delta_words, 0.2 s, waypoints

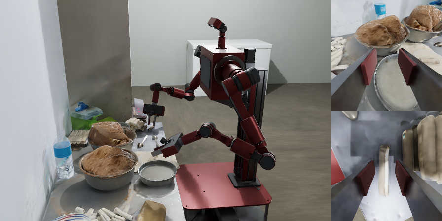R -107 878 2111, -15 90 -40, -94 -1 34, 34. L -52 724 1370, -83 50 24, 28 0 96, 34. Camera 917, 0 34 94, 100 0 0

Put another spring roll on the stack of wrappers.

R right 1 down 14 tipaway 0 open 1 L left 1 up 1 near 1 tipaway 0 close 1
